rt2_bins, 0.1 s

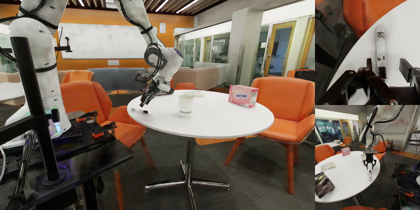R 456 -10 57, -20 54 -81, 94 34 -1, 50. Camera -75 -717 332, 64 71 -30, 74 -67 0

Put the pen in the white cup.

0 128 130 124 128 128 128 109
